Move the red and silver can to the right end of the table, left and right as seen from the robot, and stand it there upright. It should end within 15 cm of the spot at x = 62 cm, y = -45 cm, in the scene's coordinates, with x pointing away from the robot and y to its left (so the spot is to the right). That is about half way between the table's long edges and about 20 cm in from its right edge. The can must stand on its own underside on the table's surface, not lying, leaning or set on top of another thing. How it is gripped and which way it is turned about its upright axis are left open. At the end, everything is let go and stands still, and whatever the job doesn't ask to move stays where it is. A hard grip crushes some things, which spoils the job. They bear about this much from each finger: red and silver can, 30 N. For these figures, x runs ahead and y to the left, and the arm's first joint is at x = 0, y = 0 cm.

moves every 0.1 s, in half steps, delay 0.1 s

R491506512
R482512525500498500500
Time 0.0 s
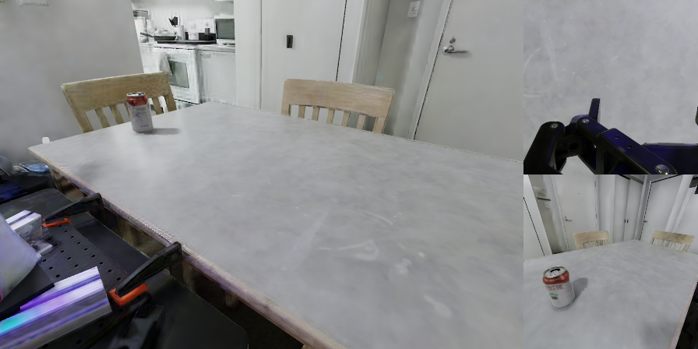C527 R482485368495600501424495565088e398404286

R462524551502494498500
R444534575504492499500
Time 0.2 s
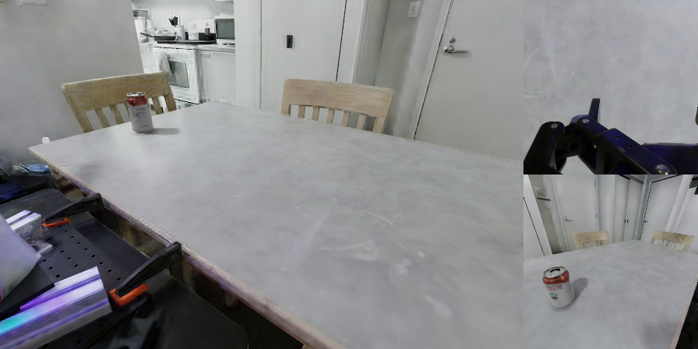C527 R481486370495600501423496564088e398404286

R421548605507488497500
R405558622509484498500
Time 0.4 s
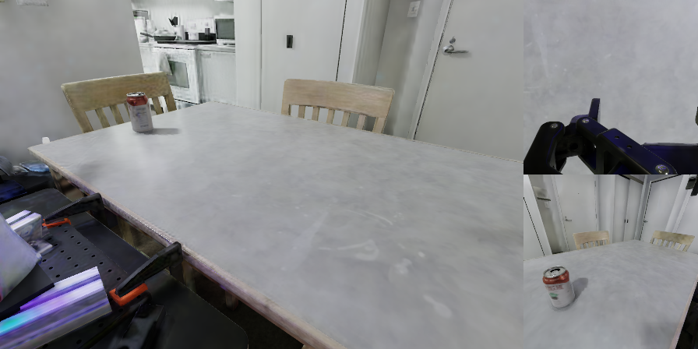C527 R477488374495600502421495561088e398404287

R396564634509480496500
R391568639511478496500
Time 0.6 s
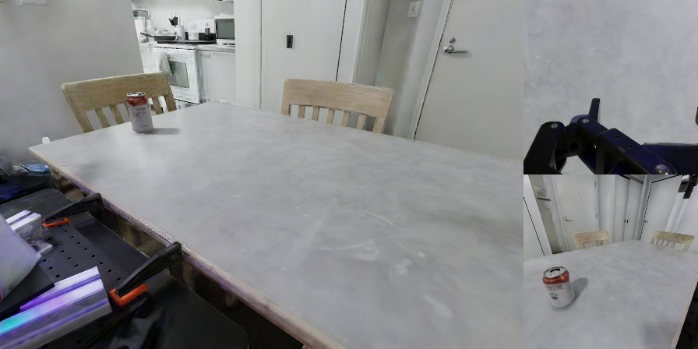C527 R468493386497600504417495556088e400403289

R392570642511474496500
R392570642511472496500
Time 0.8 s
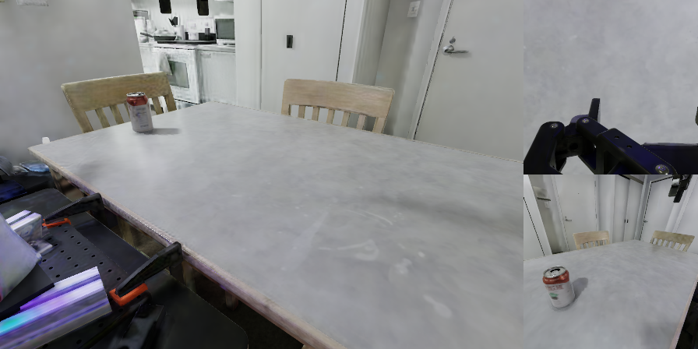C527 R462497394498600506414495551088e401402291

R392570642511472496500
R392570644513470497500
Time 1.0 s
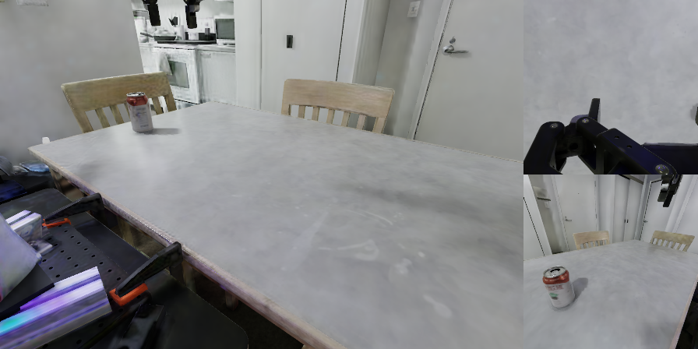C527 R452503406500600509409496541088e404401296

R391570646513470499500
R393570648513468499500
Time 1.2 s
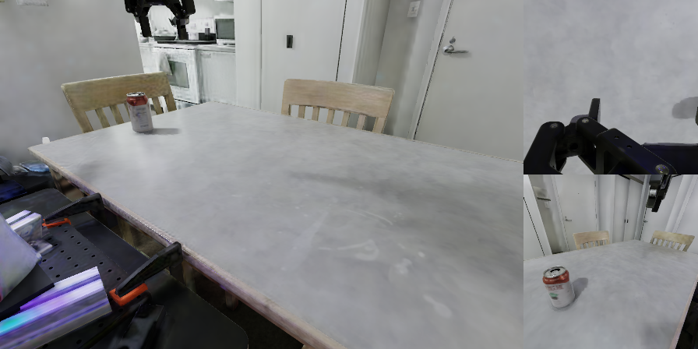C527 R446507413500599512406496535088e406401301

R394568652511468498500
R393568656511468498500
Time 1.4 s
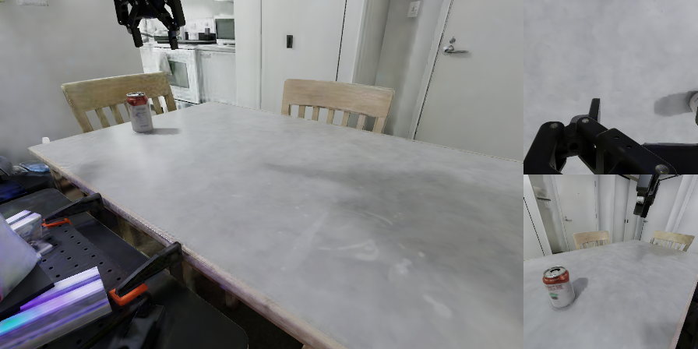C527 R438512423501599515404497527088e408400308

R394568659511470498500
R396570661511470496500
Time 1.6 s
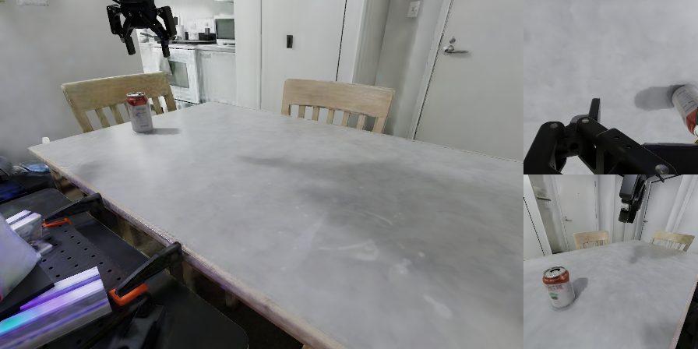C527 R429517433500598518402496518088e410401316

R401570658509472496500
R401570656509474496500
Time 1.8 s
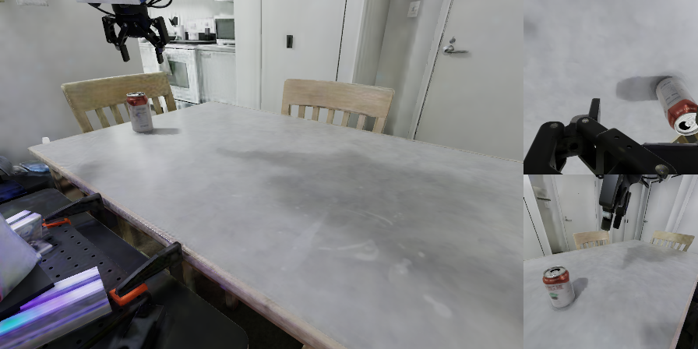C527 R421522443499598521401497510088e412403326

R410564644507480497500
R418558635507484497500
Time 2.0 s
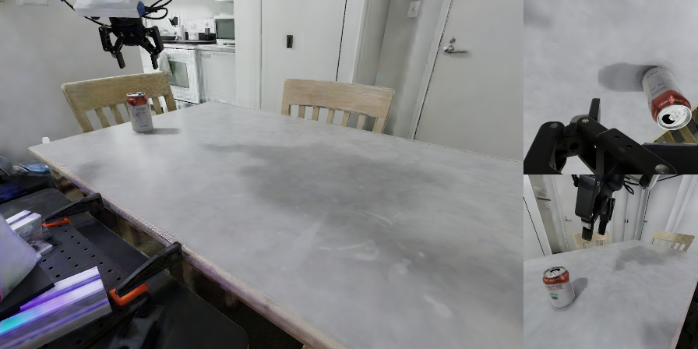C527 R414526452499597523400498503088e414406335

R433548616505488497500
R444538602505492497500
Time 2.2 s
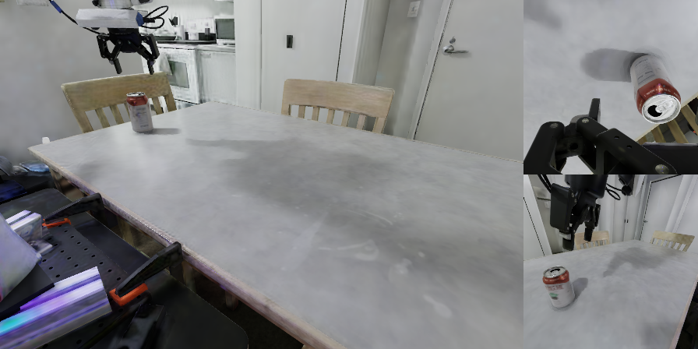C527 R407531460498597524400499498088e415410344

R461528581504496499500
R475518566504498499500
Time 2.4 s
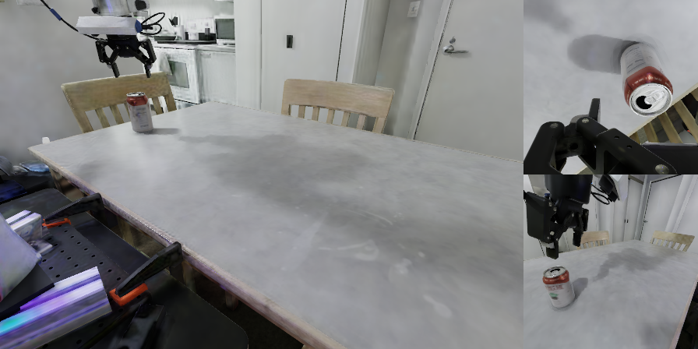C527 R403534466497597524400499495088e415413349

R489510547
R499504533
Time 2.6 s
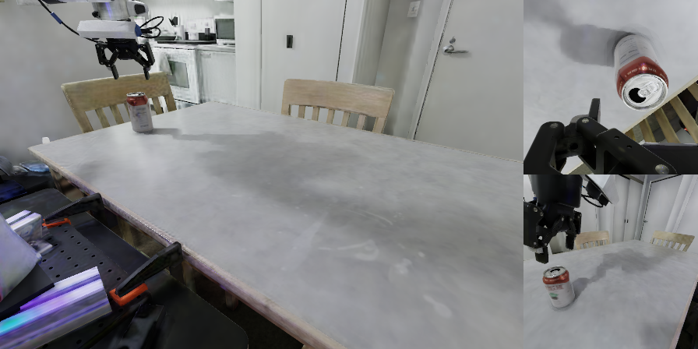C527 R400535470497597525400498494088e415415353

R501500523
R502498517
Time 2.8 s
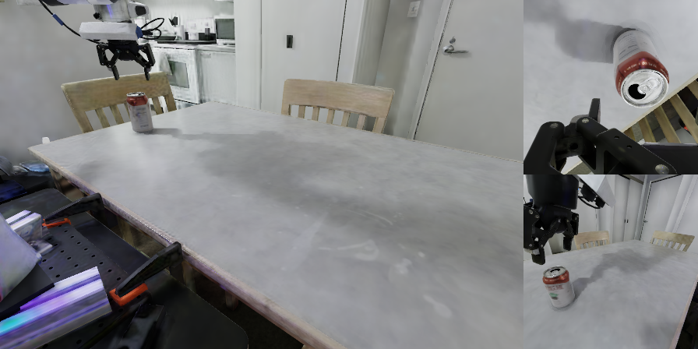C527 R400536471496597525400498494088e416416354

R501496515
R501498515
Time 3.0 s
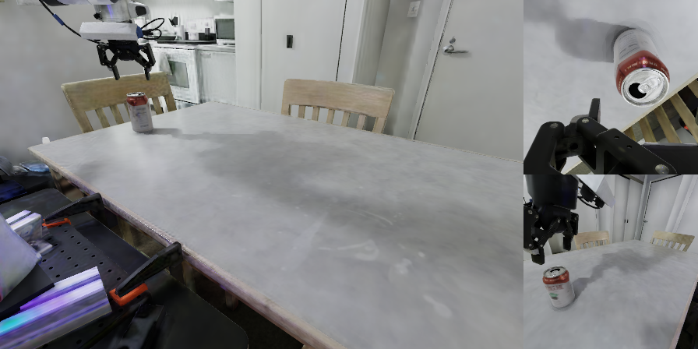C527 R400536472497597525400498494088e415416354

R501498513
R500500508
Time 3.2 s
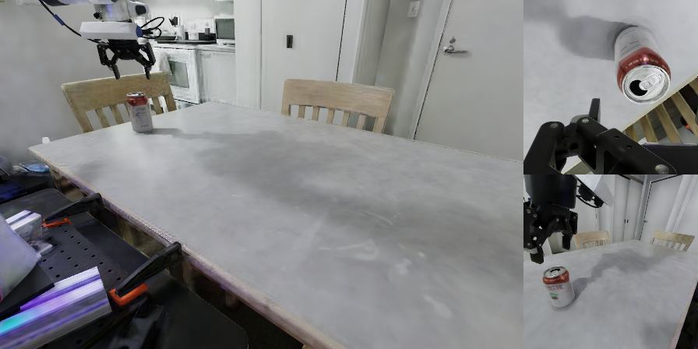C527 R400536472497597526400499494088e415416354

R501502506
hold
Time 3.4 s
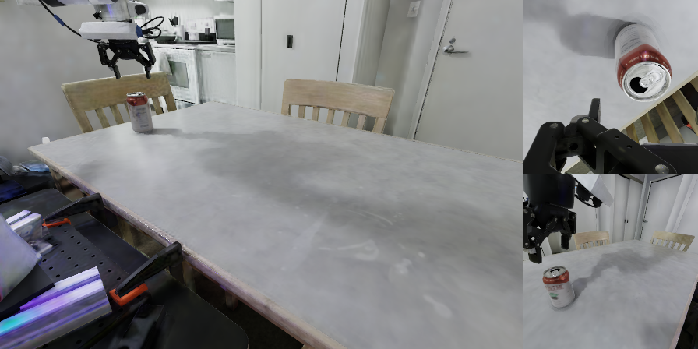C527 R400536473498597526400499494088e415417355

hold
hold
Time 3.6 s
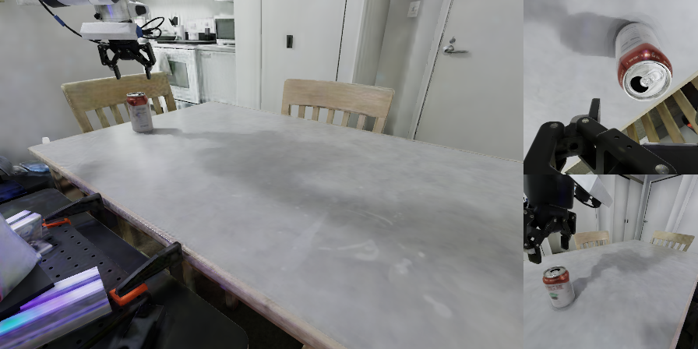C527 R400536473498597526400499495088e415417355

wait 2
R496512501500498500500
R493526505500496500500
R490552510500490500500
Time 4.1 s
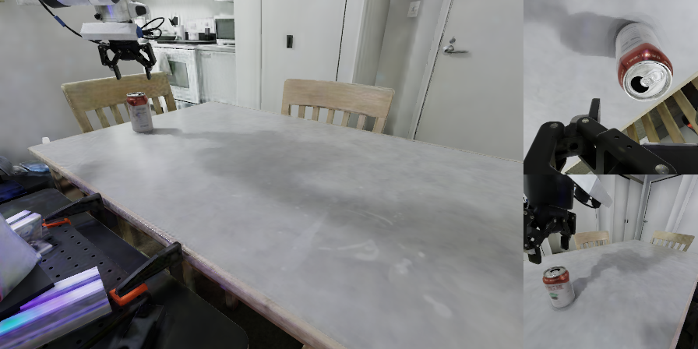C527 R400536473498597526400499494088e415417356

R489574514500484500500
R493586513500482500500
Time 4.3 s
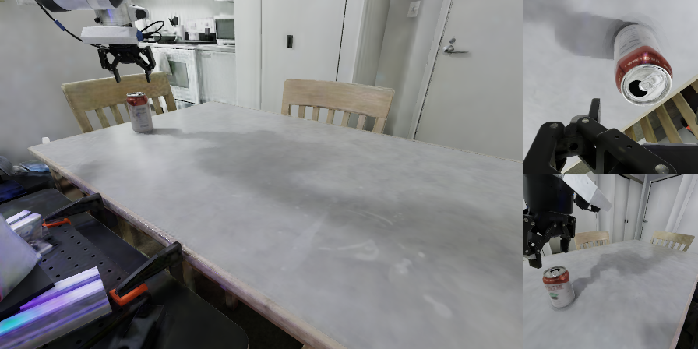C527 R399539474498597526400500493088e415418357

R497590512500480500500
R500580510500482500500
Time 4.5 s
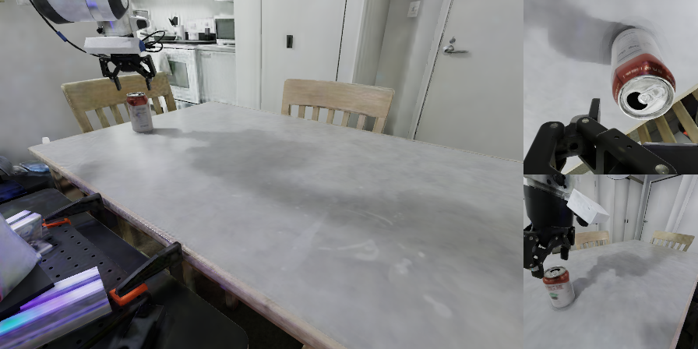C527 R399546474497597525401499490088e416421360

R502568511500486500500
R502548509502490498500
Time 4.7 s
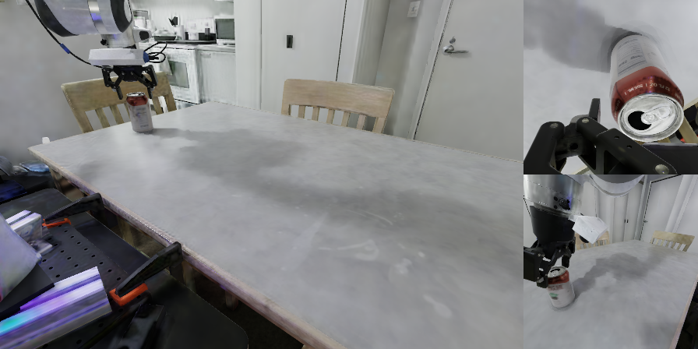C527 R398552474496597525401499487088e417424364

R502532509502492498500
R501516506502494498500
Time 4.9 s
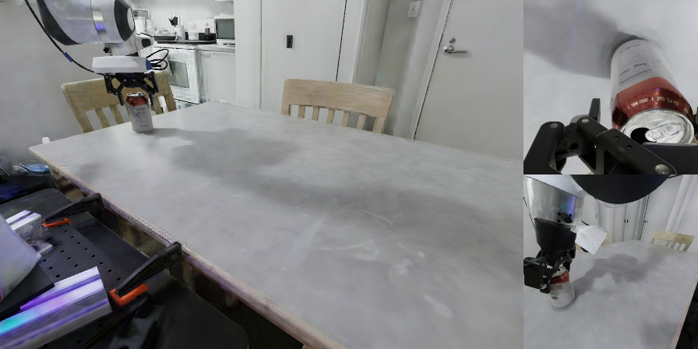C527 R399557474496597525401499485088e417427366

R501504506502494500500
R501498506
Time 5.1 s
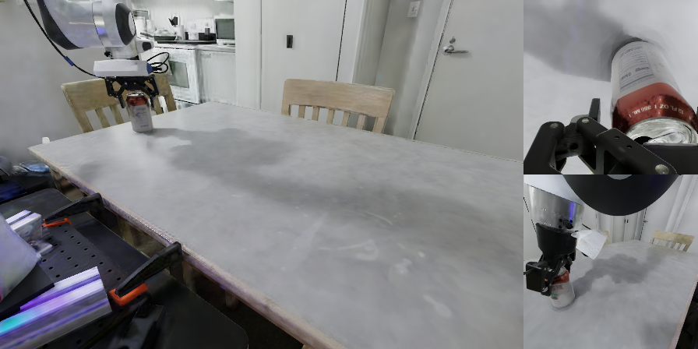C527 R399558474496597525401499485088e417428367

R501496504
hold
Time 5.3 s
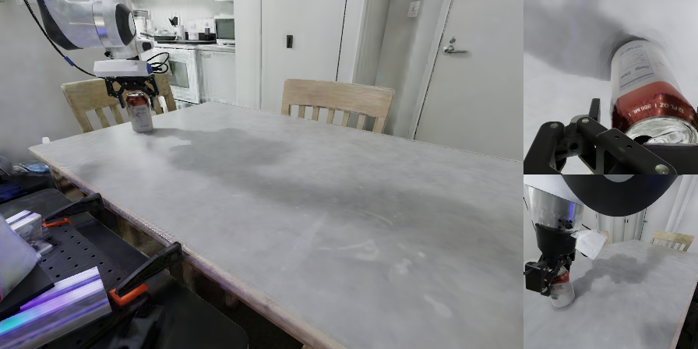C527 R399558475496597525401499485088e417428367

hold
hold
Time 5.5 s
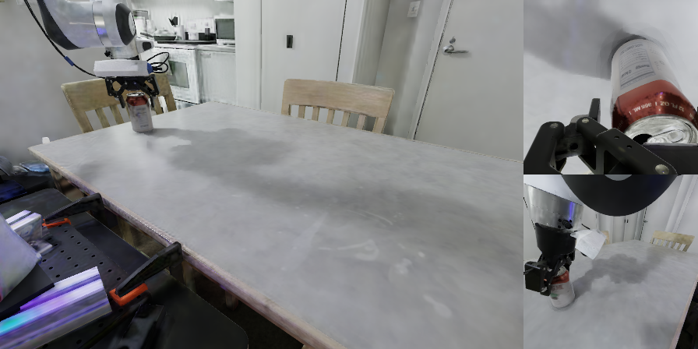C527 R398558475496597525401500484088e417428367

hold
hold
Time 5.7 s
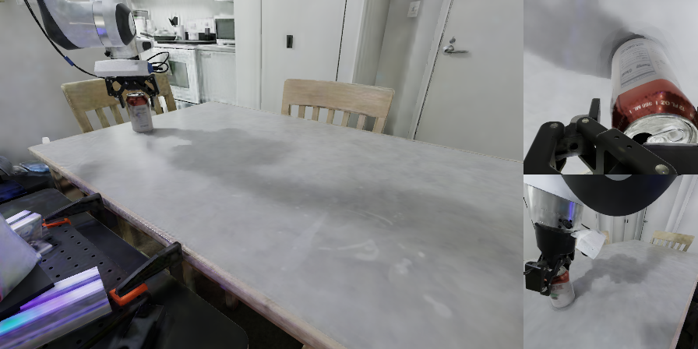C527 R398558475496597526401500483088e417428367

hold
hold
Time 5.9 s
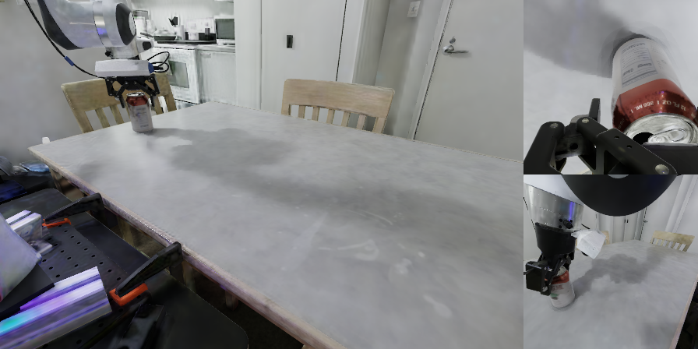C527 R399558475496597526402500482088e417428367

hold
hold
